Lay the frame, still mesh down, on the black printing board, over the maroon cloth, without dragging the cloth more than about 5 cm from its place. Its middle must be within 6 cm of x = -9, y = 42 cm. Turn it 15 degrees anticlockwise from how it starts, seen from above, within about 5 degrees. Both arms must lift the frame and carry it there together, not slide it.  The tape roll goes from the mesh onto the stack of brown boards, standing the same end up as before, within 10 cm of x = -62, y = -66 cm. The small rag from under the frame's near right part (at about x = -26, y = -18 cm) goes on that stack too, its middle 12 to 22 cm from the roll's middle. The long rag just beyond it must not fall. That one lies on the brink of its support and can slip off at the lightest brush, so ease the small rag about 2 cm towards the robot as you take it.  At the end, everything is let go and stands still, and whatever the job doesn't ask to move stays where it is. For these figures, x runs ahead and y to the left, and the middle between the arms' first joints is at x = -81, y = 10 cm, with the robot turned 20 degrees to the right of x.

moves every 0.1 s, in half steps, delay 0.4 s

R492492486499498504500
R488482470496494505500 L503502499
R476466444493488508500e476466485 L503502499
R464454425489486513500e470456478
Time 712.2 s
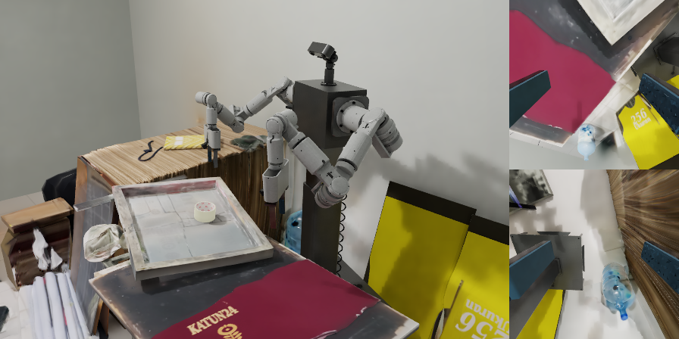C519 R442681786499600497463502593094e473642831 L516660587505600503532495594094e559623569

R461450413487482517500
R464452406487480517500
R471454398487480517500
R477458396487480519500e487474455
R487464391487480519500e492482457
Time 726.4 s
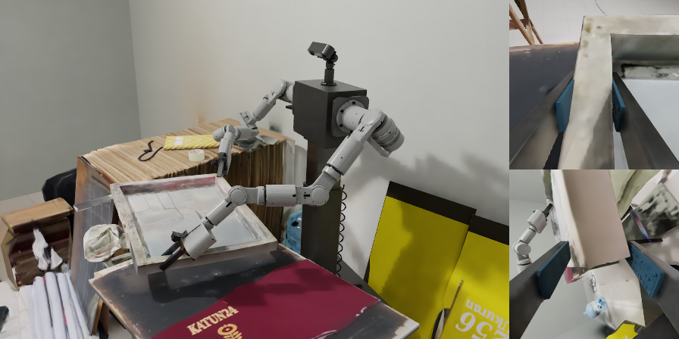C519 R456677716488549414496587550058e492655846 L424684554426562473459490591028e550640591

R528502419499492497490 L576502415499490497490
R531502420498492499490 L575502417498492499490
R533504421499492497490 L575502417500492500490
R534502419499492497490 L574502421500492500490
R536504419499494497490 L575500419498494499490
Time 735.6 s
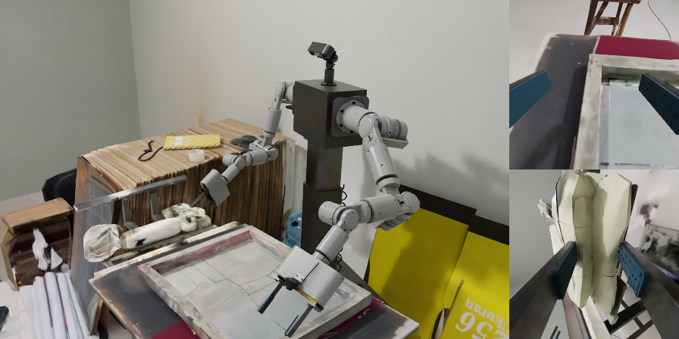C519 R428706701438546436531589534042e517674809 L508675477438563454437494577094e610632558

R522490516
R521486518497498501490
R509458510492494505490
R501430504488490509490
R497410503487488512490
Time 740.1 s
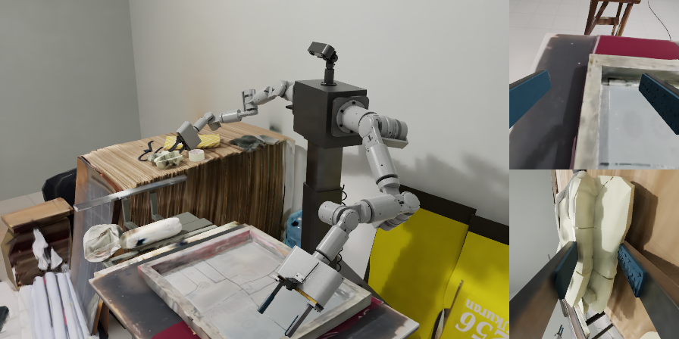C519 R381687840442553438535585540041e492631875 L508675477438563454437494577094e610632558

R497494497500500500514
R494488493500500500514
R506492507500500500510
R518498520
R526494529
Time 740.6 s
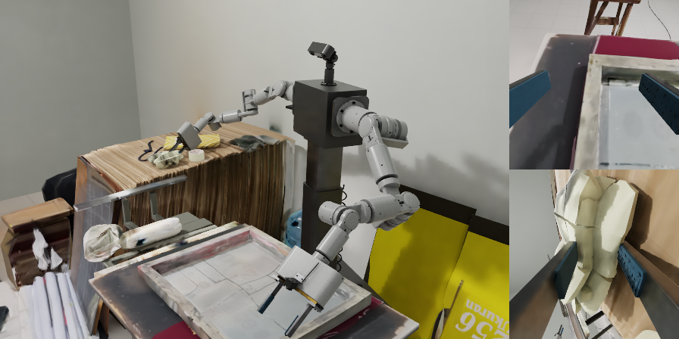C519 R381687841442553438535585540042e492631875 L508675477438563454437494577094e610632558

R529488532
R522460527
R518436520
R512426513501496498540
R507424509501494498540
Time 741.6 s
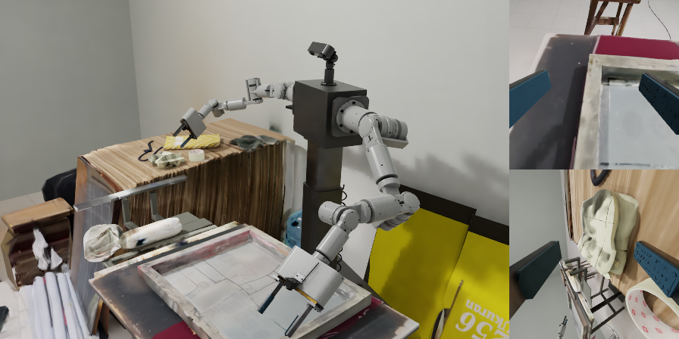C519 R388668848444554437535584541085e499617887 L508675477438563454437494577094e610632558

hold
hold
hold
hold
hold
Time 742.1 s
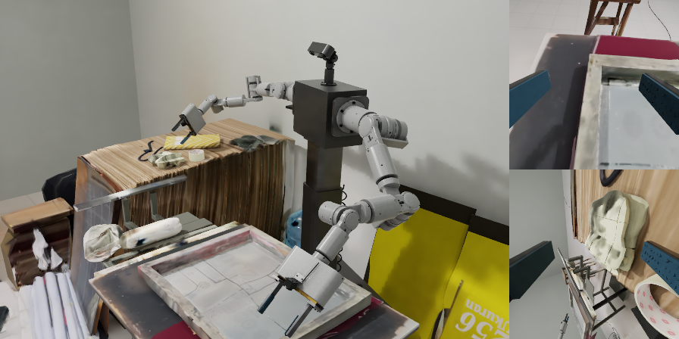C519 R388663848445553436534585541094e499614887 L508675477438563454437494577094e610632558

hold
hold
hold
hold
hold
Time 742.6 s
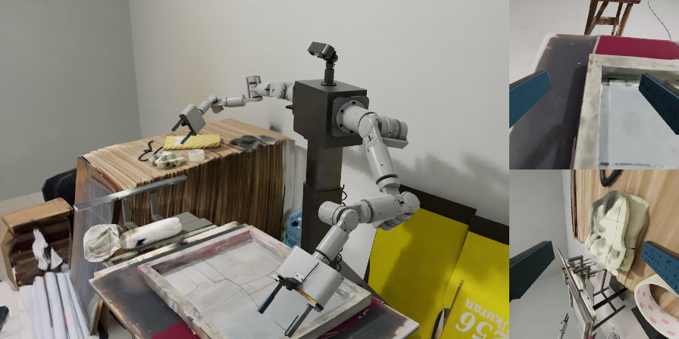C519 R388663848445553436534585541094e499614887 L508675477438563454437494577094e610632558

hold
hold
hold
hold
hold
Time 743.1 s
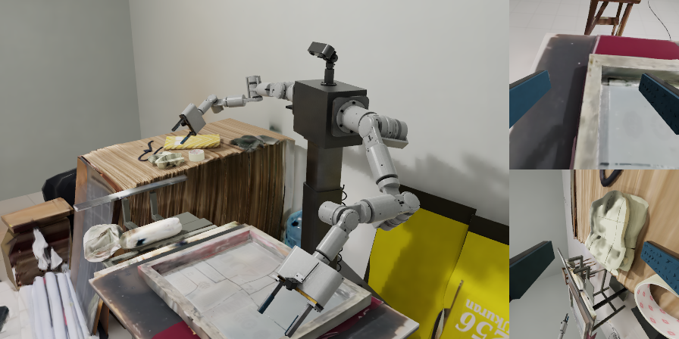C519 R388663848445553436534585541094e499614887 L508675477438563454437494577094e610632558

done
